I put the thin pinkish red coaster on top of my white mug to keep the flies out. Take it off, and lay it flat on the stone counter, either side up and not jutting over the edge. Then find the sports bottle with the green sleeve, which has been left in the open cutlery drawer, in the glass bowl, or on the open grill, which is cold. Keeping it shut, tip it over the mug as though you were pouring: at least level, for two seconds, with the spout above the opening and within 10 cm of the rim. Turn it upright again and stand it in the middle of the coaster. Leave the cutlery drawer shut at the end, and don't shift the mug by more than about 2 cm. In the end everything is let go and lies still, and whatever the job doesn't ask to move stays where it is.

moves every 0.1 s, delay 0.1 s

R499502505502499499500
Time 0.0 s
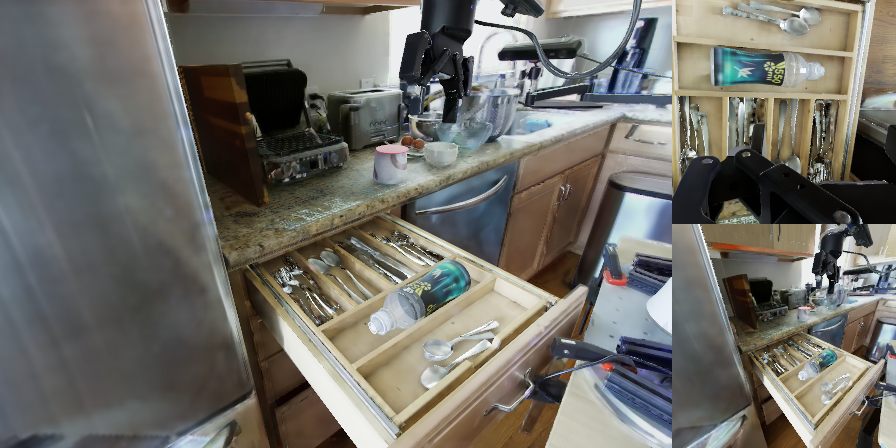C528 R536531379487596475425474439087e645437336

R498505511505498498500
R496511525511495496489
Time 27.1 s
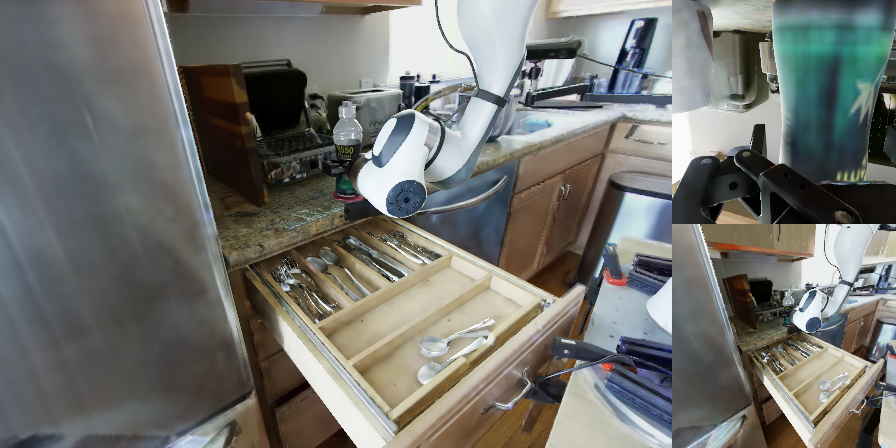C528 R505564456475508597403501475087e594464387

R513493459
R513491454499500500496
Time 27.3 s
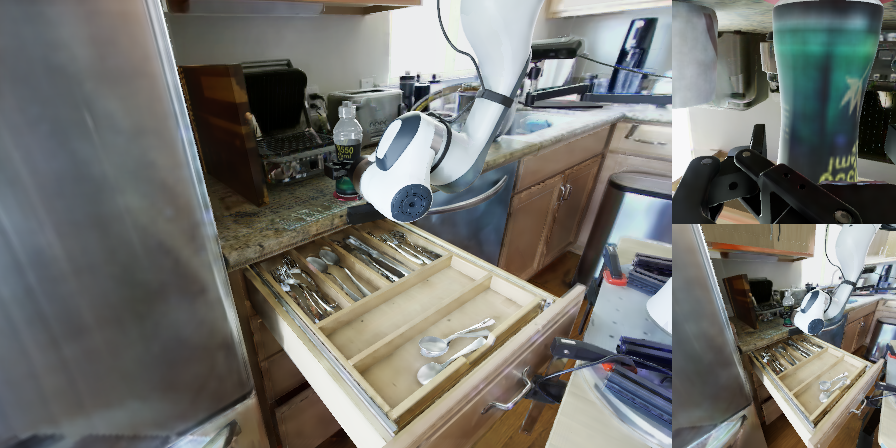C528 R507564447475508596403501475087e595461384

R512493458
R512506457496501498476
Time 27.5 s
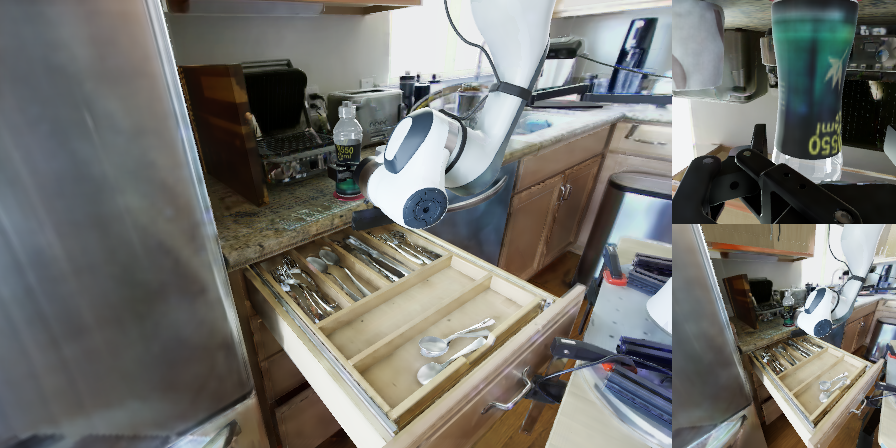C528 R509562440475509596403501475084e596459381

R513516449494501496479
R512523443492501495460
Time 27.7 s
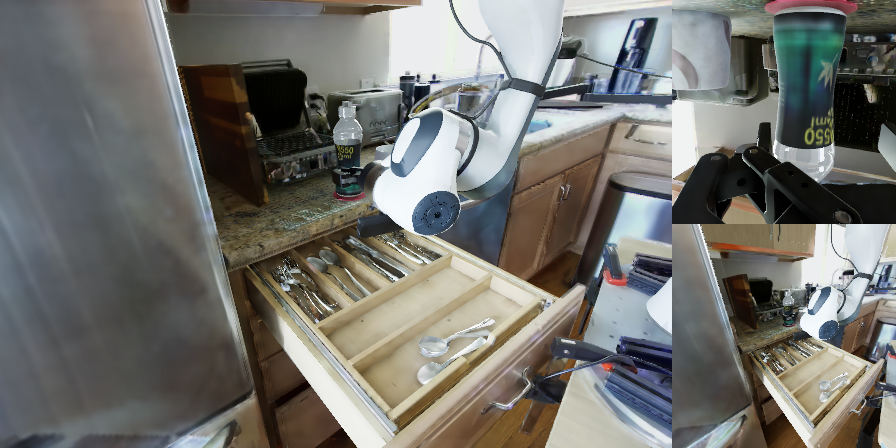C528 R511564430475513596403502475075e595458378

R511524446492501494467
R512524447491501494460
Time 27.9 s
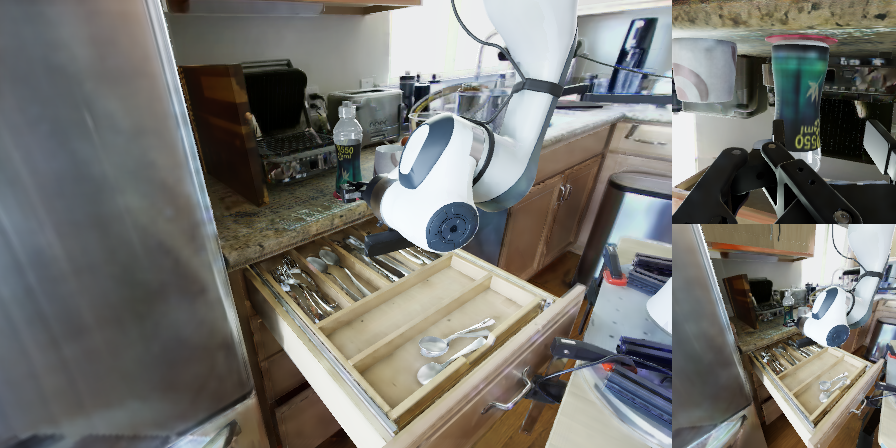C528 R513570415476522595403505475053e593458376

R512521445491501494468
R514516443491500494467
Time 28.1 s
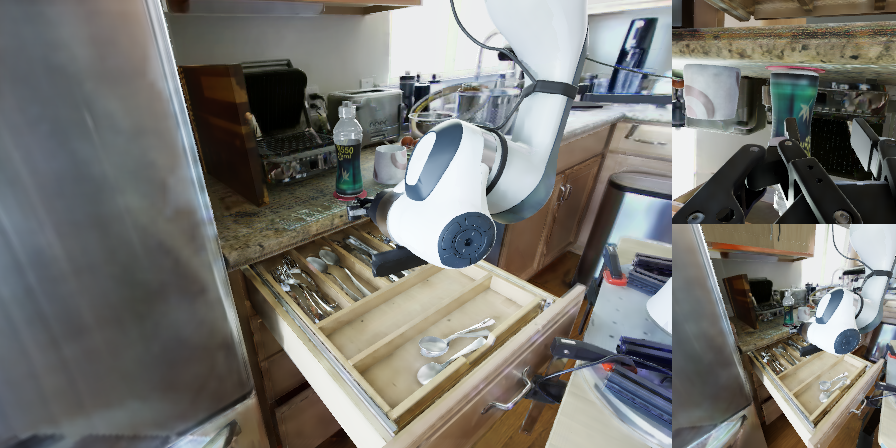C528 R515575404478529593404507474035e592458374

R515513443491500494476
R516512443490499494478
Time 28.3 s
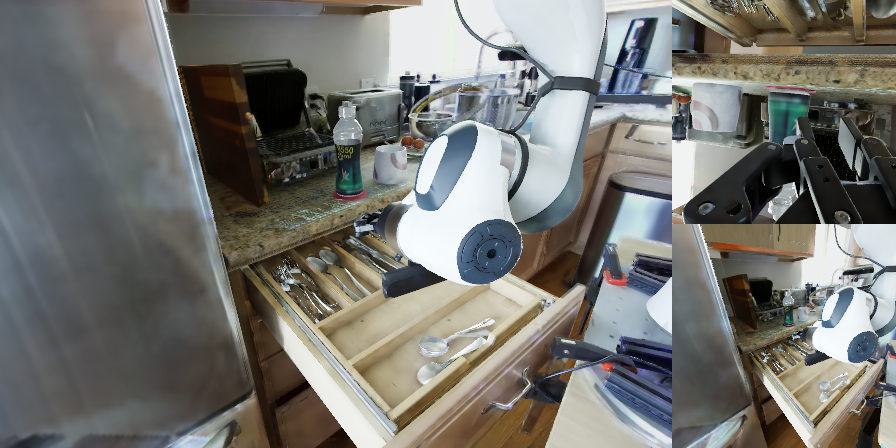C528 R518578391478536591404509473017e591457371

R516510443490499494487
R516507442490499494492
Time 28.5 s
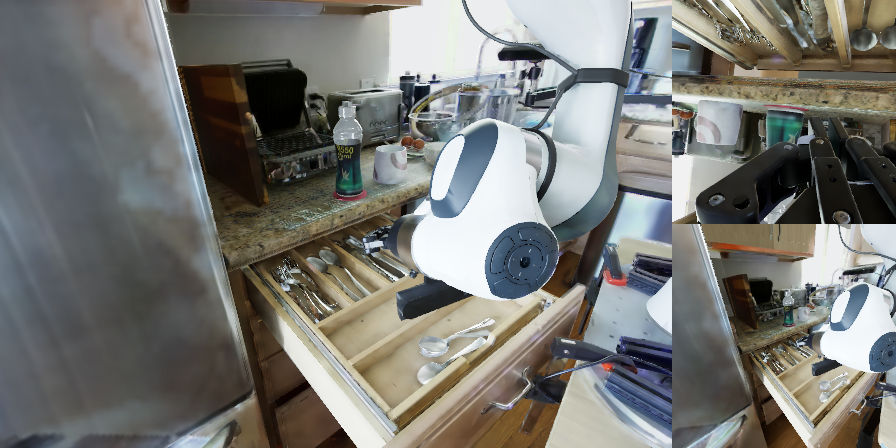C528 R521581379479544587405511471004e590457369

R517506442490500494500
R517505442490499494500
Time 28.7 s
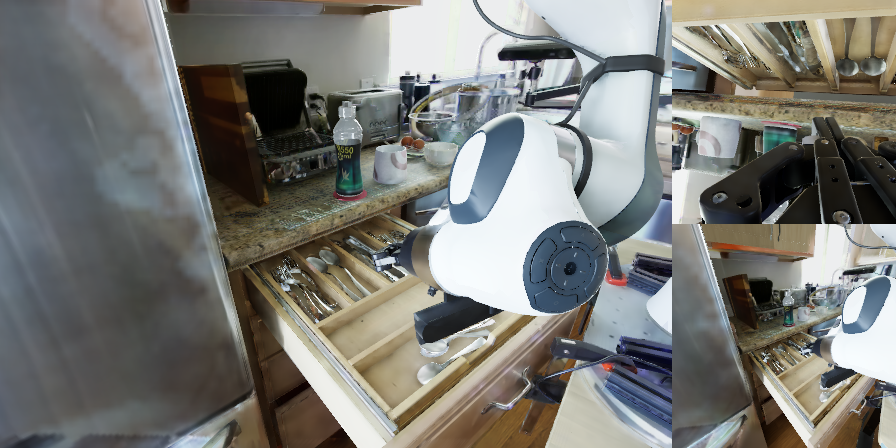C528 R524582366480551583406513470000e590456367

R517505442490499494500
R516505442490499494500e498497485
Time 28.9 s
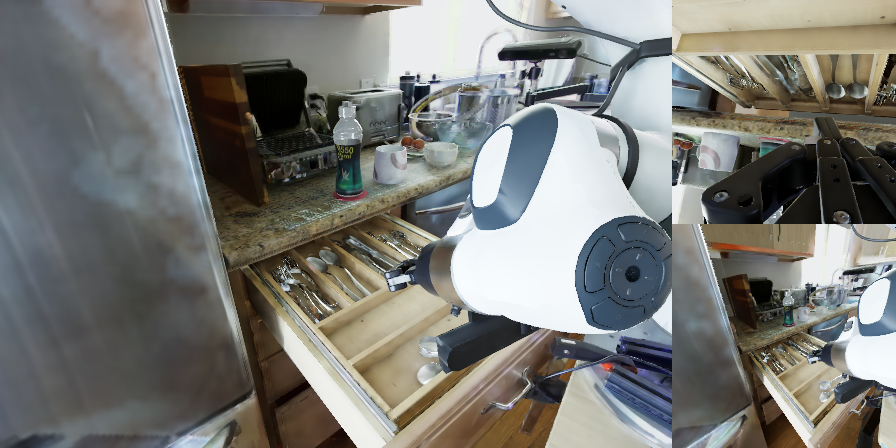C528 R527583354481558579407514467000e589456365

R516505442490499494500e497498483
R516507442490499494499
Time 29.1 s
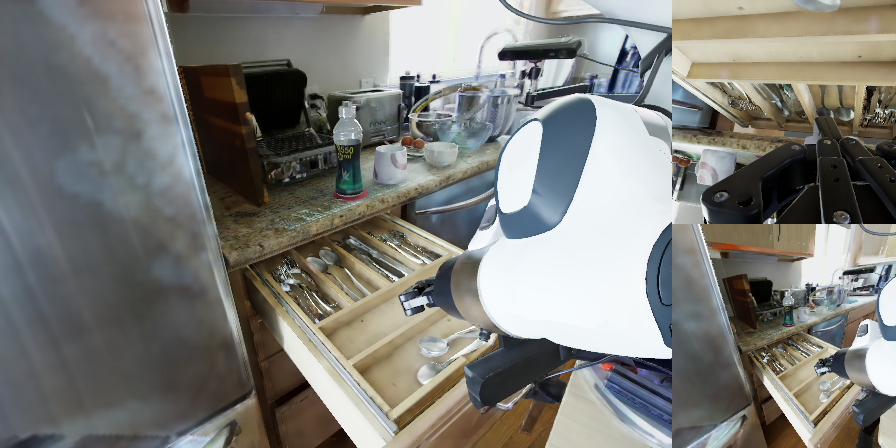C528 R529584345483563575407515466000e588456363

R517509443490499494499
R514518445489499493499
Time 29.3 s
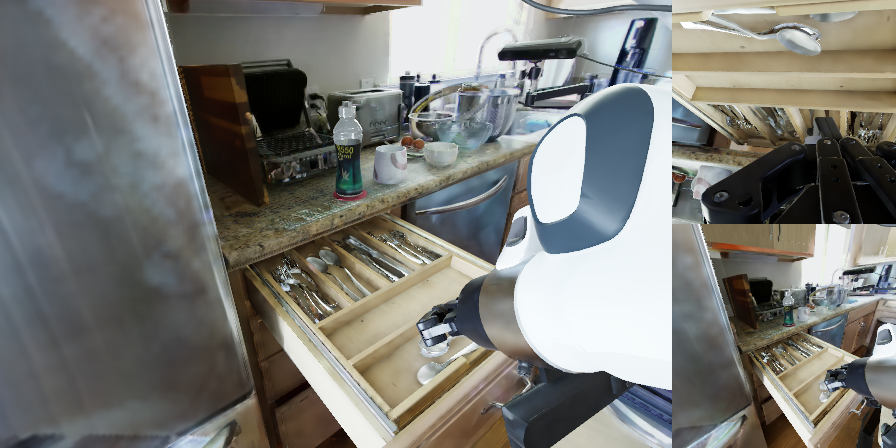C528 R534586329485571569409517463000e586457360

R512524446489499494499e478517488
R509533455491499495499e475521485
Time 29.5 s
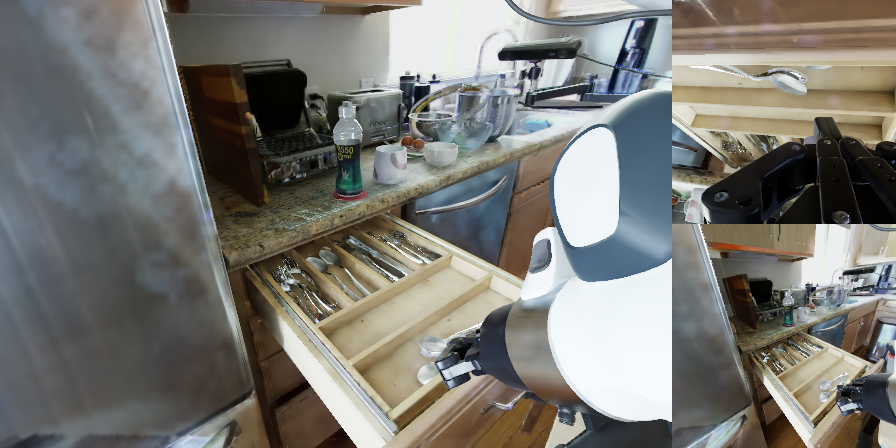C528 R535590320487576564410517461000e583460359

R506539463493499496499
R501546480495500497499
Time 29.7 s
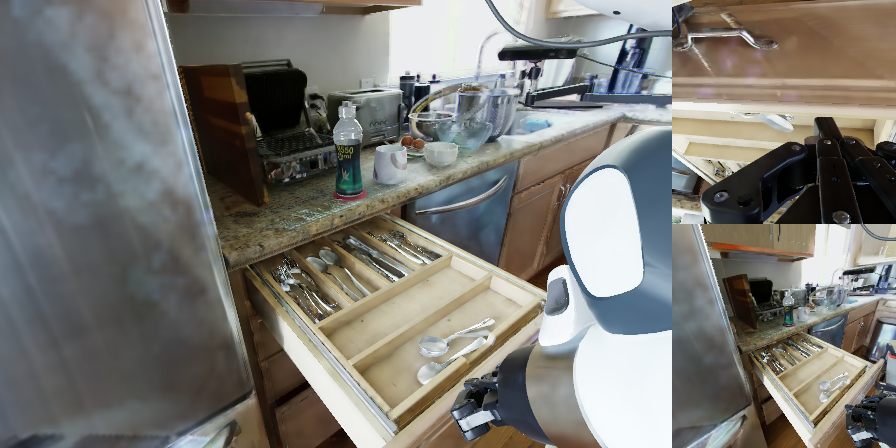C528 R537596311489580559411518459000e578464356

R496549492496500498499
R495536501e486519492
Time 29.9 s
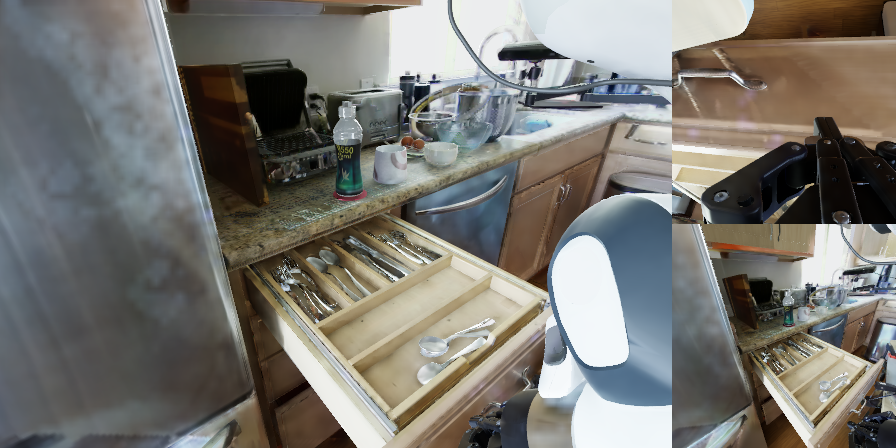C528 R537609308491582556411519458000e571472355

R496522501e493509489
R497506499
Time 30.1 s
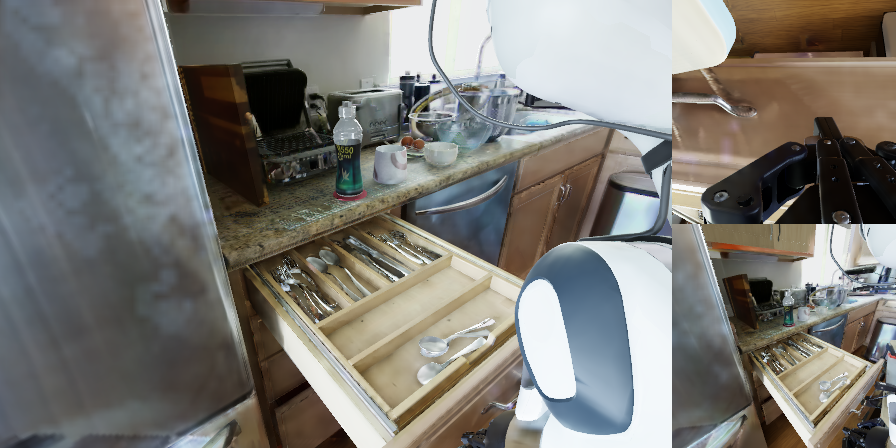C528 R536614308491583555411518458000e569475354

R500502499
hold
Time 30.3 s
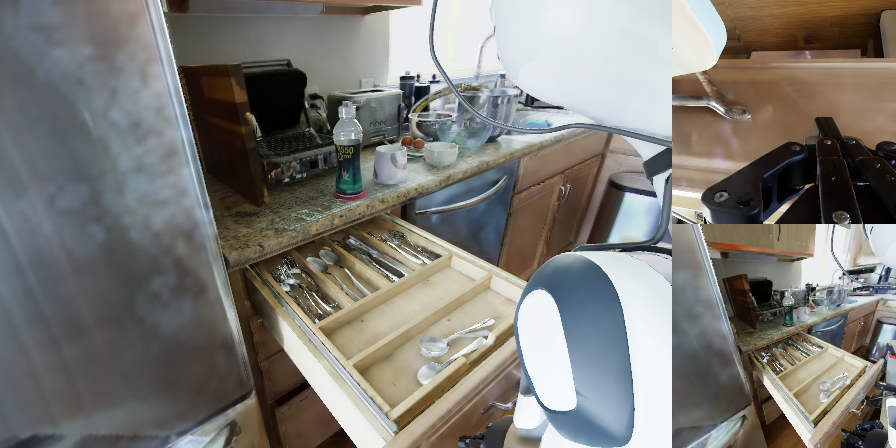C528 R536614308490583555411518458000e569475352

hold
hold
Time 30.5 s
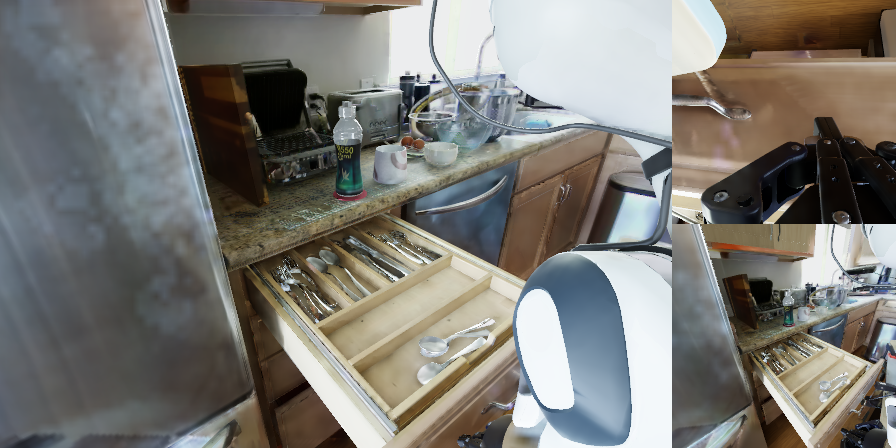C528 R536614308490583555411518458000e569475353

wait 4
R498500503
R496500505
R494500507501500500499
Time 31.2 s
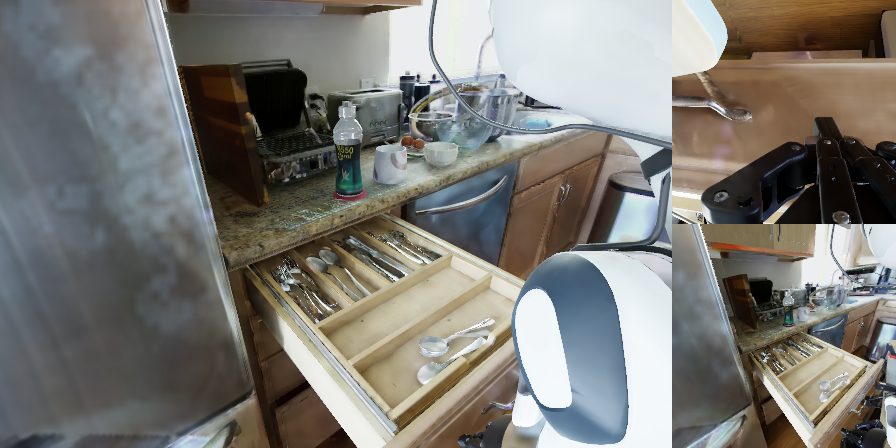C528 R536614309491583555411518458000e569475353

R494500508
R493499508
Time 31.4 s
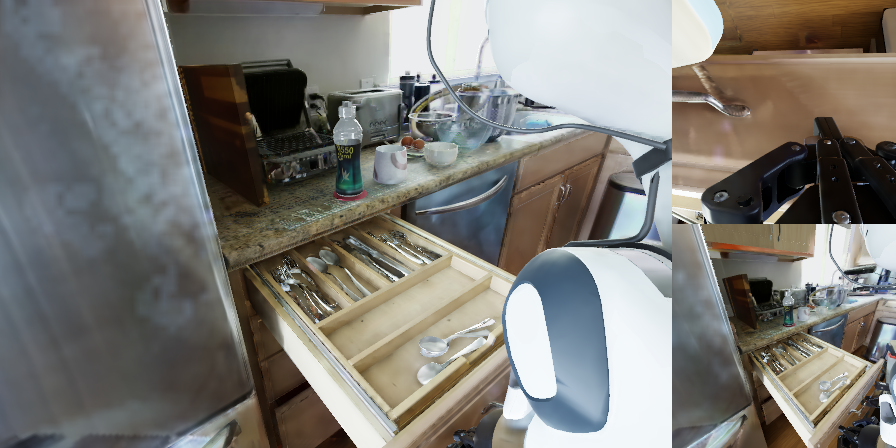C528 R535615310491582556411519458000e569475354

R493499508501499500499
R491499512e503495497
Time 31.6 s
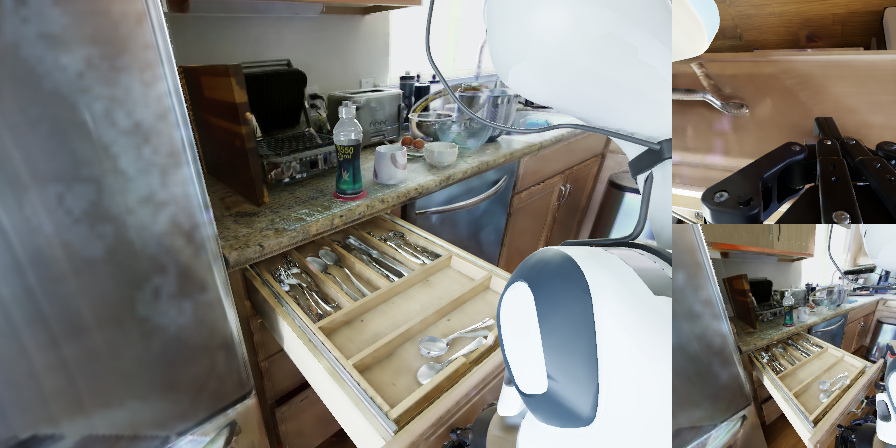C528 R534615311491583556411519458000e569475354

R489499514503500501499e503494496
R486498518503500501499
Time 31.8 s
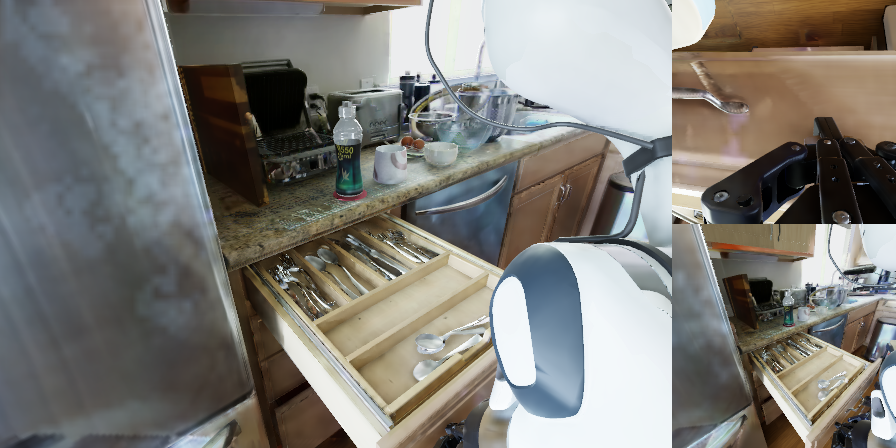C528 R532615314491582556411519458000e569474354

R485498519504499501499
R479499527504499501499
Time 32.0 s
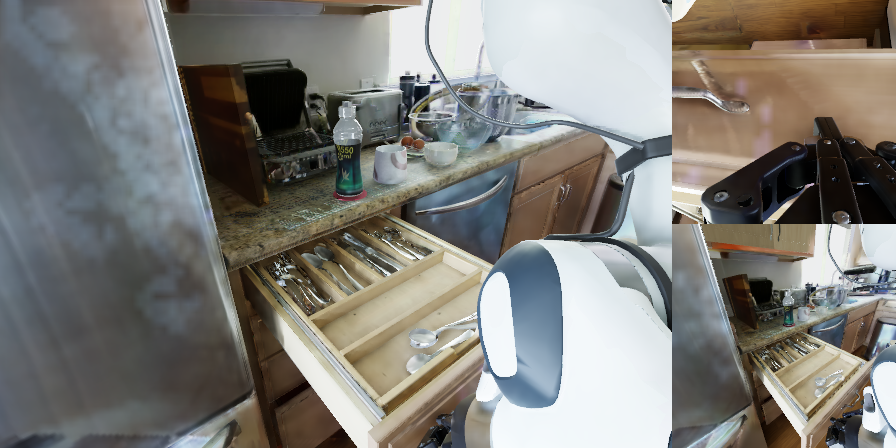C528 R530615317491581558411520458000e570474354

R473499535505499502499
R467498544506499502499
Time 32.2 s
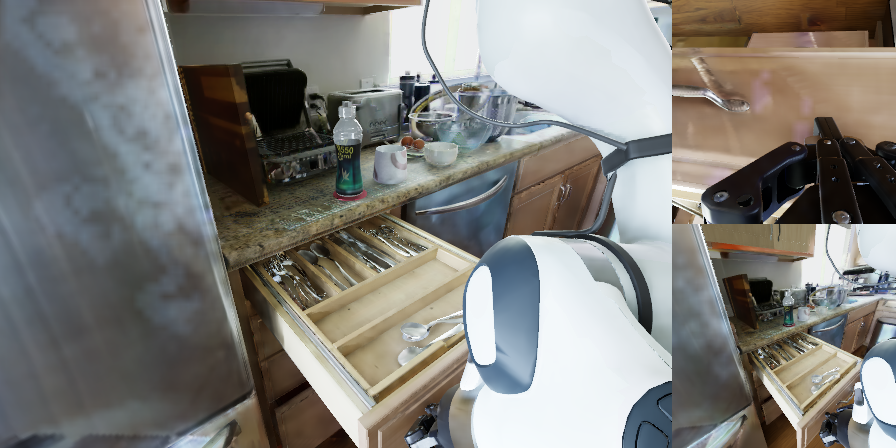C528 R528615321490580560411520459000e570474355

R464498548507499503499e502498503
R464498547507499503499e501499500
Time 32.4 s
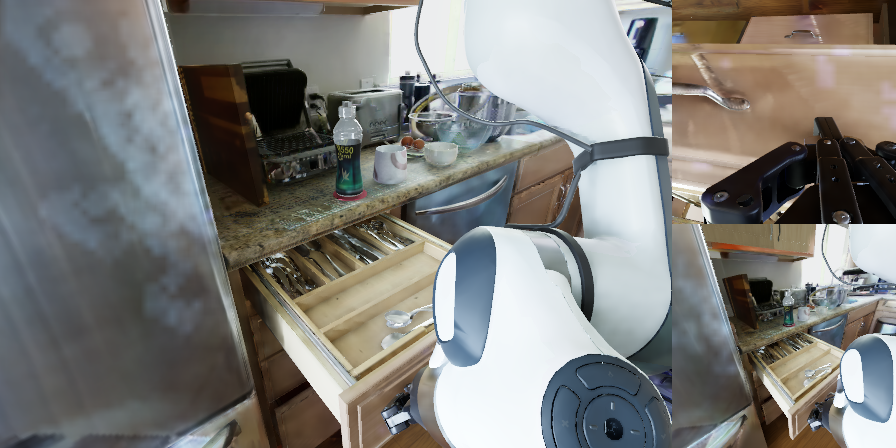C528 R519615333488576563411520459000e570474357

R465498545507498503499
R466499542507498503499
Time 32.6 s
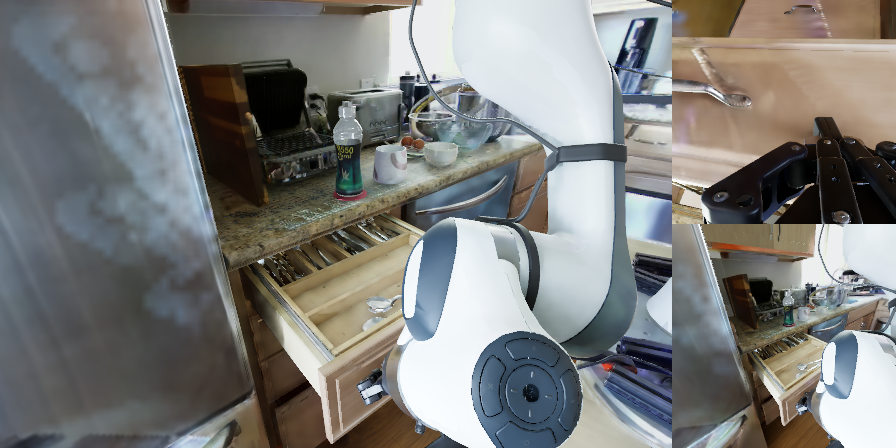C528 R513614342486573567411521459000e570474358

R466500543506499503499
R465500545506499503499
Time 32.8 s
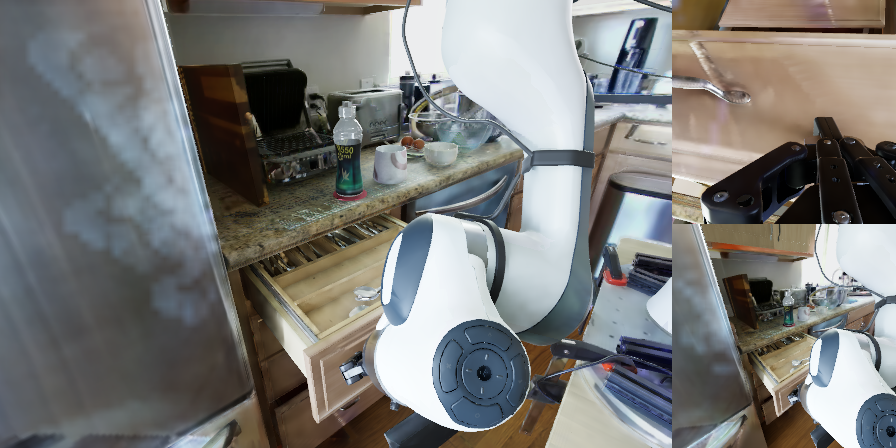C528 R507615351485570570411521460000e569476359

R464499546506499504499
R464499545507498504499
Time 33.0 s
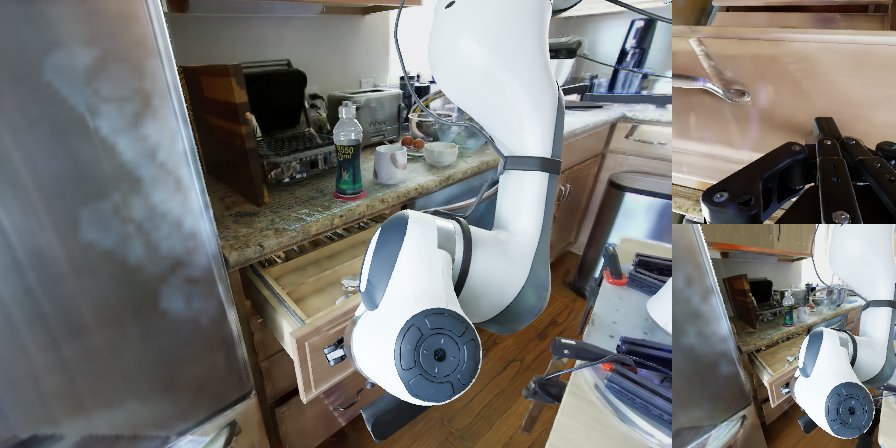C528 R500615360483566573410520460000e569478361

R465499544507498503499e494510500
R465499543507499504499e493512499
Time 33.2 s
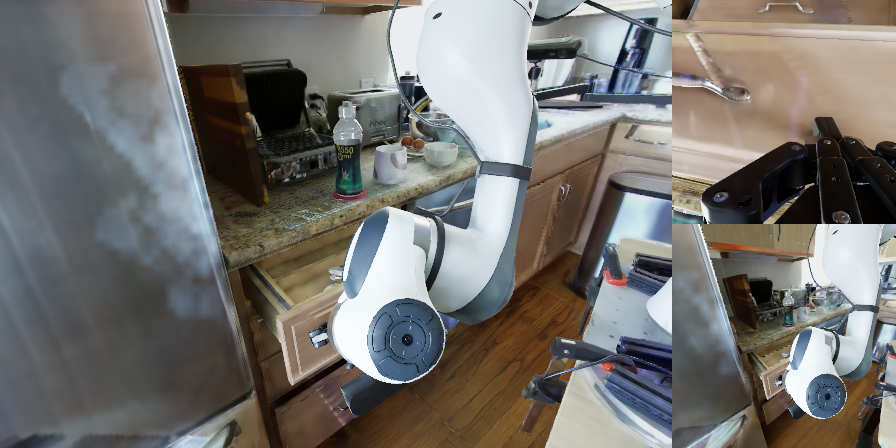C528 R494615369480562576411520460000e568480362

R465499544507499504499
R464499544508498504499
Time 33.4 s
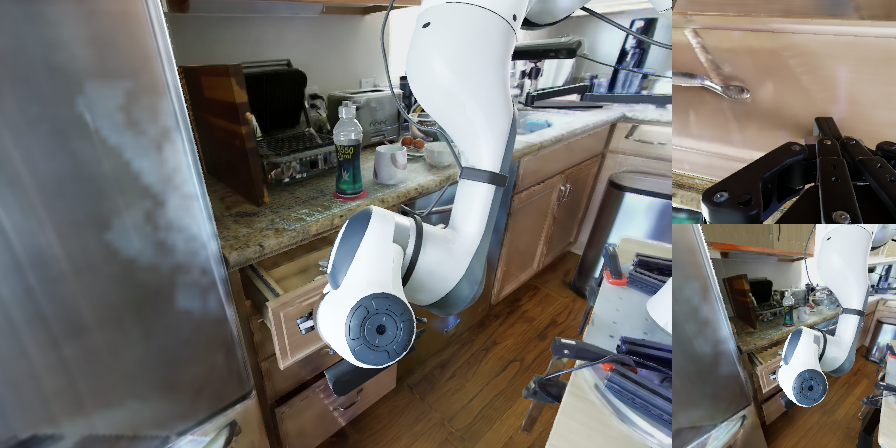C528 R487615378478558579410520461000e566483362

R464499545508498505499
R464499544508498505499
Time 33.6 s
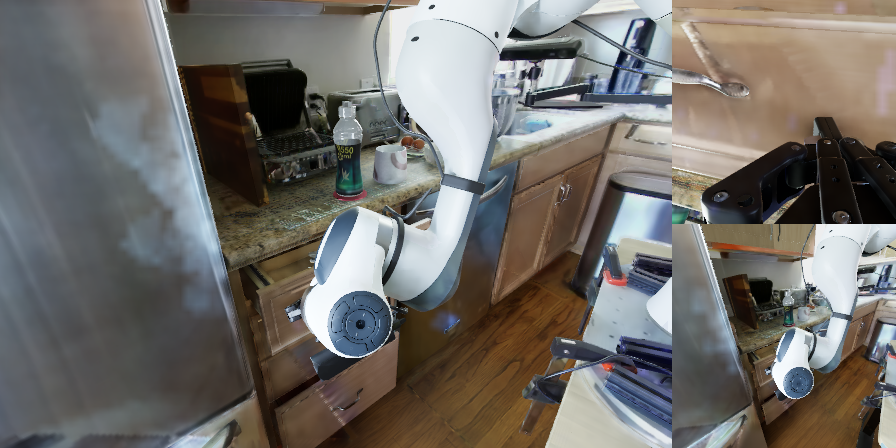C528 R482615385477554581410520461000e565485363

R464499543507498505499
R470498536505498503499
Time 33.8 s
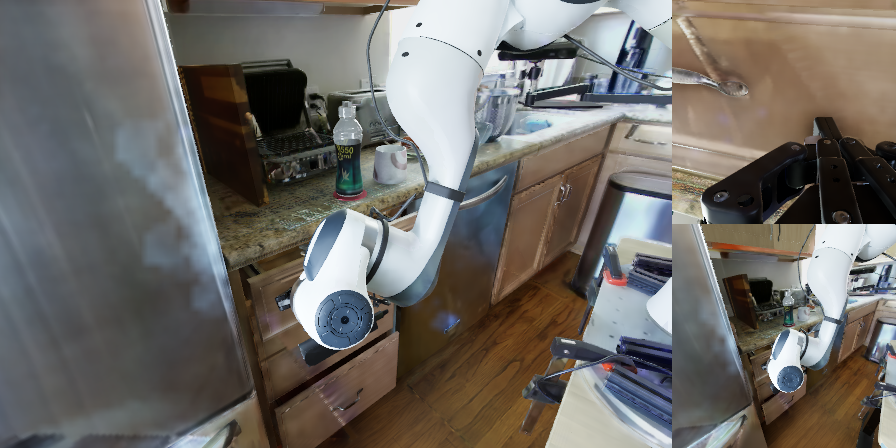C528 R476615394474549583410518461000e564489365

R474498530503498502499
R482498519
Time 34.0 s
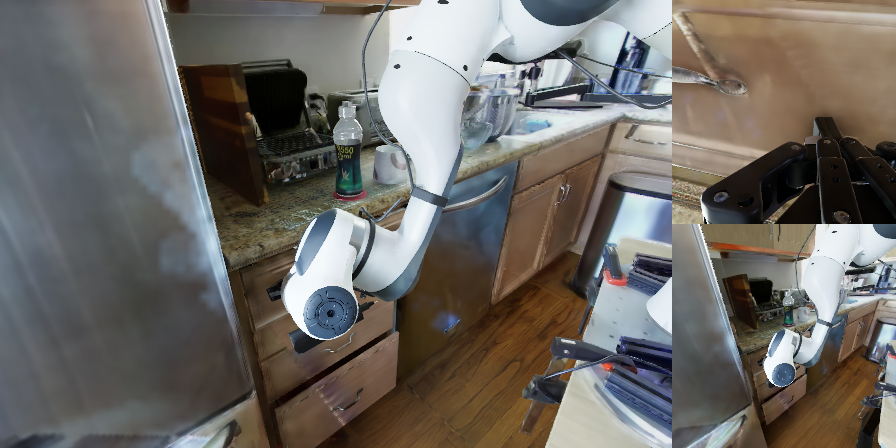C528 R469615403472546584410518460000e563493366

R487499513
R491499507
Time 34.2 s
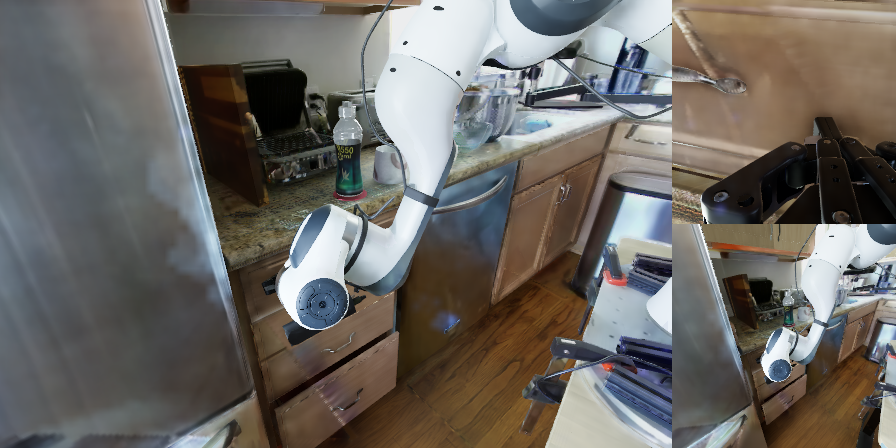C528 R467615406471545584410518460000e563495367

R494499506e498503496
R495499505
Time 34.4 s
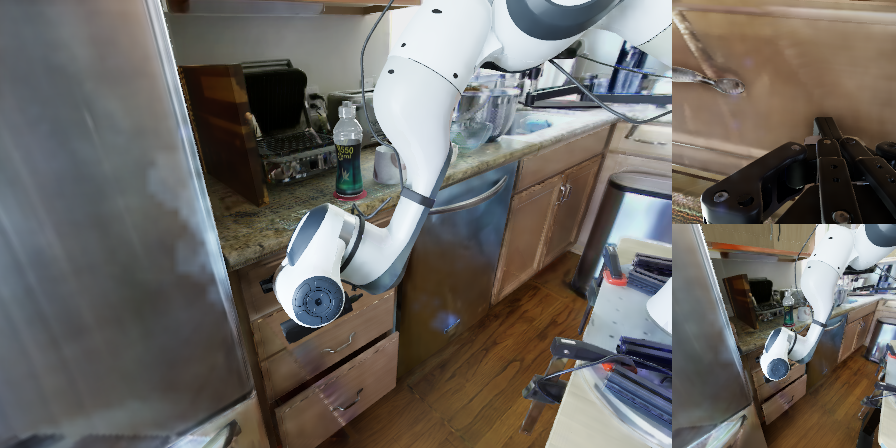C528 R466615407471545584410518460000e563496367

R495498505
R496498503
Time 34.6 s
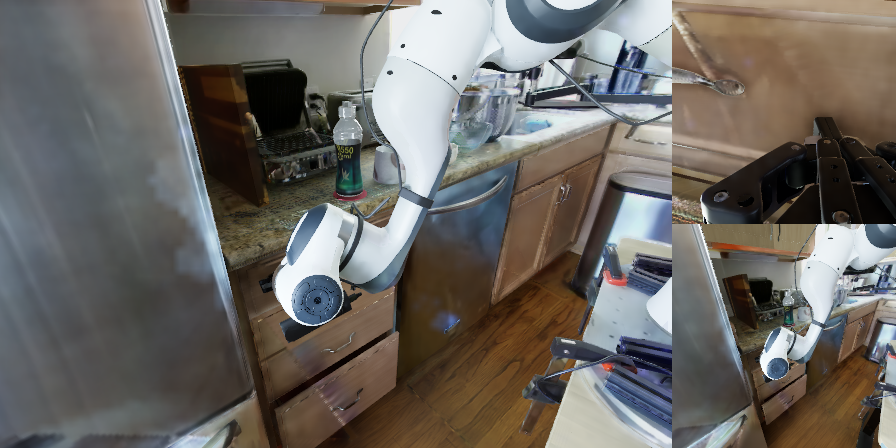C528 R466615408471545584410518460000e562496367

R497498502
R500497497
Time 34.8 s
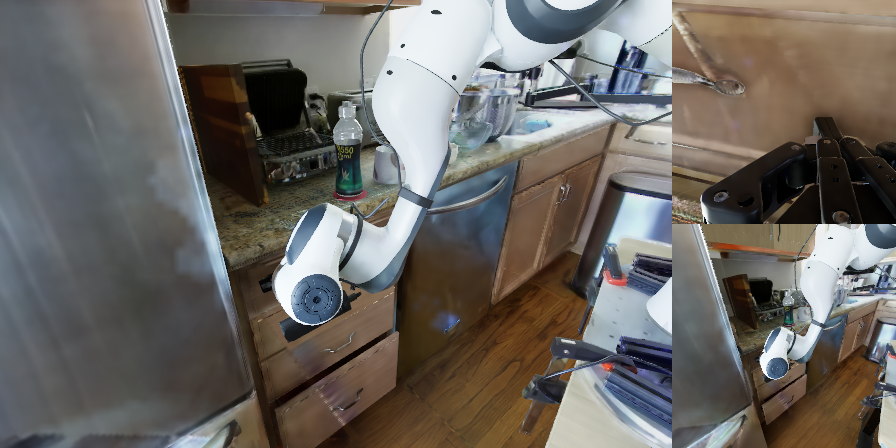C528 R466615408471546584410518460000e562496366

R504496492
R515493477501500500522
R525489466501501500522
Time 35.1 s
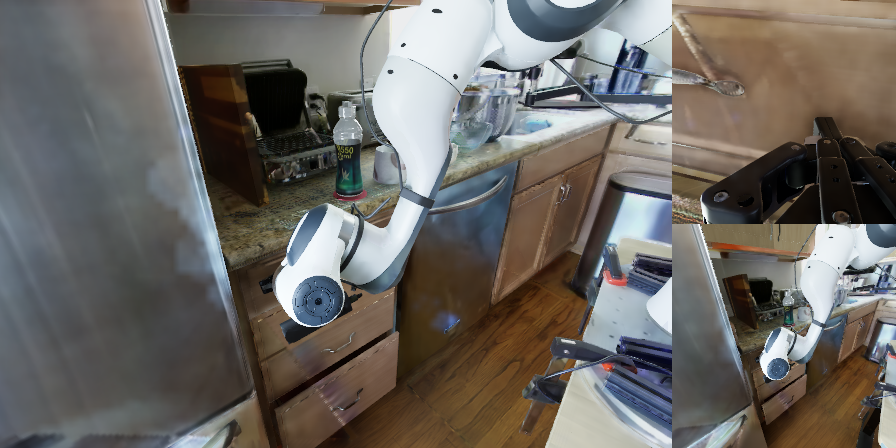C528 R467615405471546584410518460002e562494366

R528482462501501500540
R526479466500500500540
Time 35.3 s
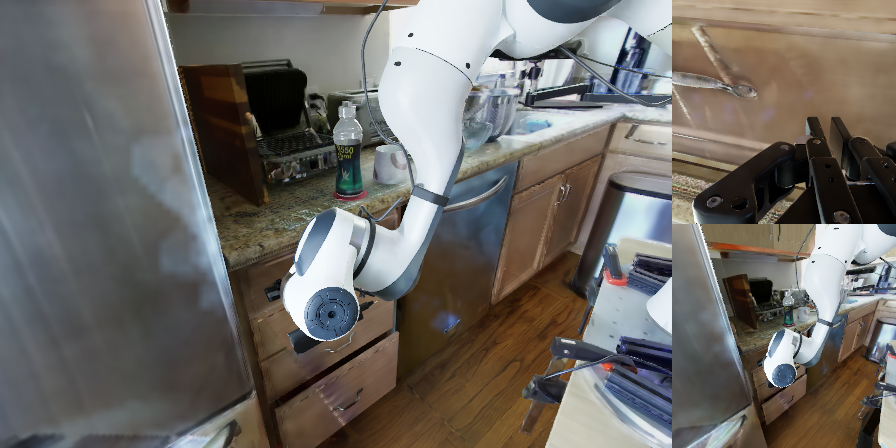C528 R472613397471545585410518460016e563490363

R518483479500500500540
R512489488500500500540
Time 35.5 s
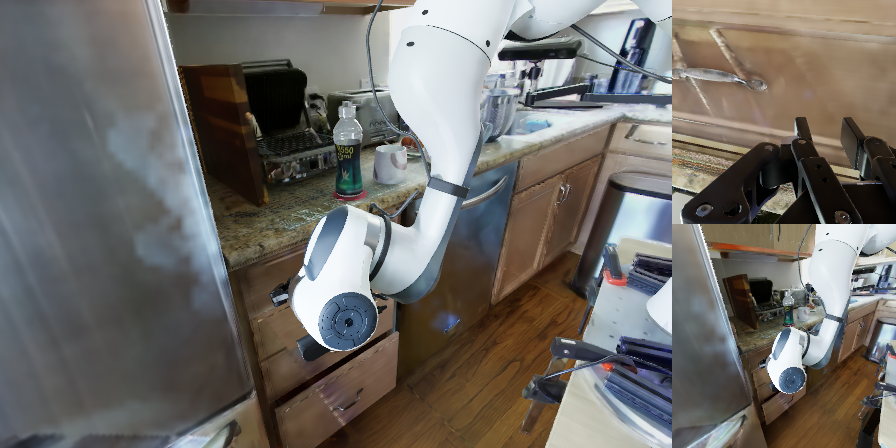C528 R478608390471545584410518460037e565484361

R503496496500501500540
R501498498500501501540
